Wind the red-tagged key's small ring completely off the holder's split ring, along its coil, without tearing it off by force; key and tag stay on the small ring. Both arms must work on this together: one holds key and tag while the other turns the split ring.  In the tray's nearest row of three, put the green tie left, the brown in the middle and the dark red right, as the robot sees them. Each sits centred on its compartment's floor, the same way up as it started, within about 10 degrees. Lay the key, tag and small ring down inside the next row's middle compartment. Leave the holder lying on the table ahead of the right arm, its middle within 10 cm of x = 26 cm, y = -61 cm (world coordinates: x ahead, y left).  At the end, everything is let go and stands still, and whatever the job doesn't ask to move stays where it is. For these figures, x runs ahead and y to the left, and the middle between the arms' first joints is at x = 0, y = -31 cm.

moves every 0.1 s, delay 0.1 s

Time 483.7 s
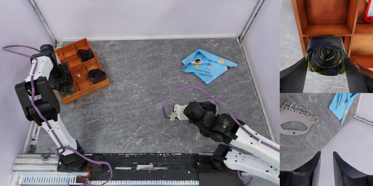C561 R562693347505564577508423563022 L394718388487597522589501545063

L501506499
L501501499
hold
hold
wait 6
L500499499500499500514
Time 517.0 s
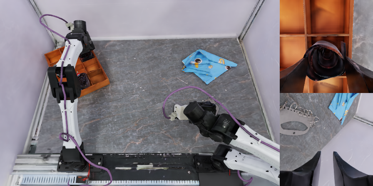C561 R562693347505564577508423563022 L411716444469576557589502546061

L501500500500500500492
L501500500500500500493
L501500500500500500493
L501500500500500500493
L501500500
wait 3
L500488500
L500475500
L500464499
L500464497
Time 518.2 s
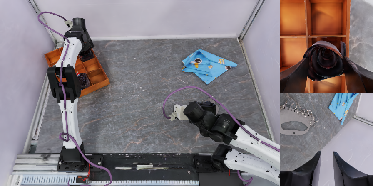C561 R562693347505564577508423563022 L411709446469574559589501546058

L506481482495500500490
L513500470492500500490
L519526455487500500490
L525523453491499500490
L528511458497499500490
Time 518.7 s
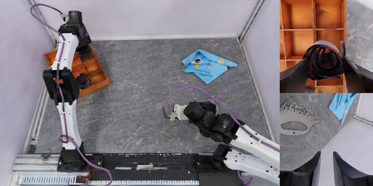C561 R562693347505564577508423563022 L413699438469576557589502545058

L521501475502498500490
L518501478504497500490
L516507475503496500490
L518516466500496501490
L517513472500496501490
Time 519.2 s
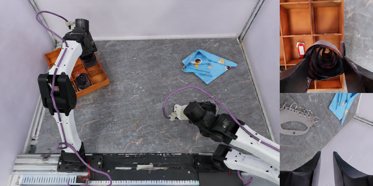C561 R562693347505564577508423563022 L422698424471576558590502544058

L515509479501496501490
L511509482501496501490
L509513481500496501490
L508515481499496501490
L507514485499496501490
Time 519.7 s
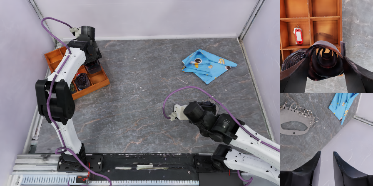C561 R562693347505564577508423563022 L428698415471575559590501544058

L505513488499496501490
L504514489498497501490
L504514489498497502490
L504515488498497502490
L504515488498497502490
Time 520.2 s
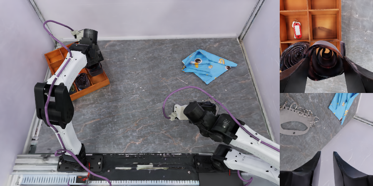C561 R562693347505564577508423563022 L431698411471575559590500544058

L503514490498497501490
L500513493498497501490
L499514496498497502490
L499515496498497502490
L499515496497497502504
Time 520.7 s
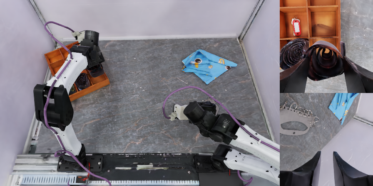C561 R562693347505564577508423563022 L432697409471575560590500544058

L499516496497497502490
L499514496497498502493
L499512497498498501493
L499509499498499501493
L500506501
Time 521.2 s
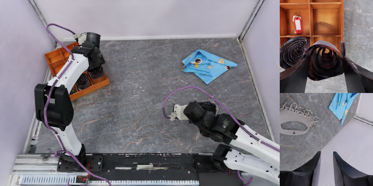C561 R562693347505564577508423563022 L431700408469575558589502546058

L500504502
L501504501
L501504501
L501503501
hold
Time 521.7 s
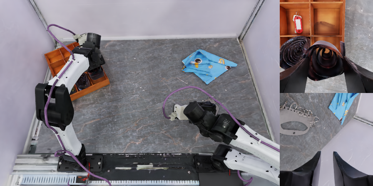C561 R562693347505564577508423563022 L431701408468575557588502547058

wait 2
L500498501
L500498501
L500498501
L500498501
L500498501
L500498501
L500498501
L500498501
L500498501
L501501501
L501505500
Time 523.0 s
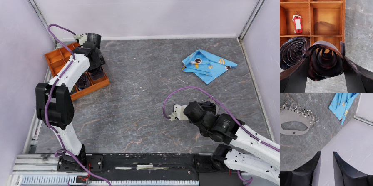C561 R562693347505564577508423563022 L431701408468576557588502546058

L501509500
L501510500
L501514498
L500518496
L500522495
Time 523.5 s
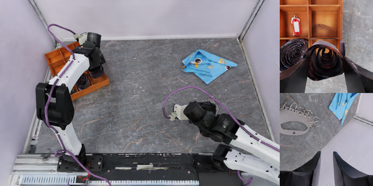C561 R562693347505564577508423563022 L432701410468574559589501547058

L500522494
L500521495
L500520495
L500520495
L500520494
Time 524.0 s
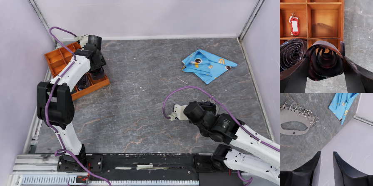C561 R562693347505564577508423563022 L432704410468574559589501547058

L500521494
L500522494
L500523494
L500521495
L500520496
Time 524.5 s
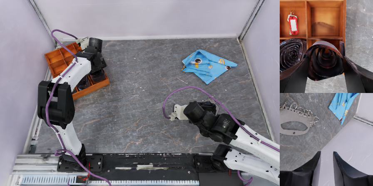C561 R562693347505564577508423563022 L432708409468575558588502547057

L501519496499500500504
L501520496
L501520496498500500490
L501519496
L501519496499500500504
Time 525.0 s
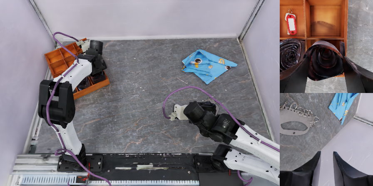C561 R562693347505564577508423563022 L432712409468575558588502547057

L501519495
L501519495
L501516496
L501513496
L501511495
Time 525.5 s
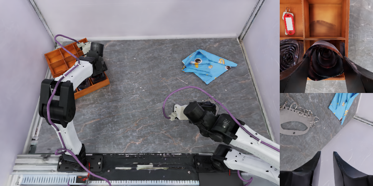C561 R562693347505564577508423563022 L432715409468575558588502547057

L501510495
L501510495
L501510494
L501509495
L501506496
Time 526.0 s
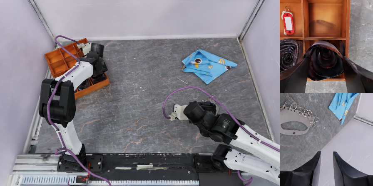C561 R562693347505564577508423563022 L432716409468574558588502547057

L501505496
L500505496
L500504496
L500504496
L500500500500500500500
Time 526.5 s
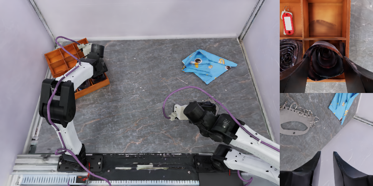C561 R562693347505564577508423563022 L432716409467574559588502547057

hold
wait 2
L500500500500500500515
L500500500500500500515
L500500500500500500511
hold
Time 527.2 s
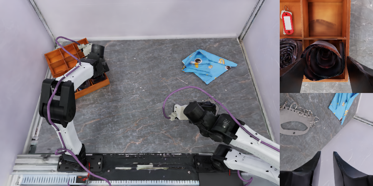C561 R562693347505564577508423563022 L432717409467574559588502547071

L499498502
L499498502
L499498502
L499498501
L500498501
L500498502
L500498501
L500498501
L500498501
L500498501
L500498501
L499498501
L499498501
L500498501
L500498501
L500498501
L500498501
L500498501
hold
L500498501
L500498501
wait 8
L499484500
L499469500
L499455498500500500514
L498449492500500500514
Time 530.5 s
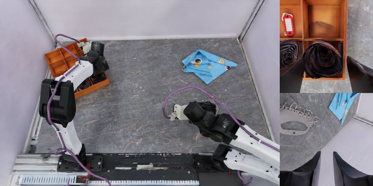C561 R562693347505564577508423563022 L432712410468574559588501547073

L495444475499507501510
L493441460499513501500
L492440448499519502500
L492442444499523503500
L492470456496519504500
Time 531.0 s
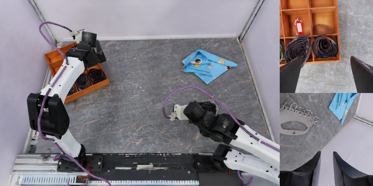C561 R562693347505564577508423563022 L432687404474569567592497538085

L494498471492513504500
L498519484490509504500
L499527489489506503500
L498524492491505502500
L498521494493504502500
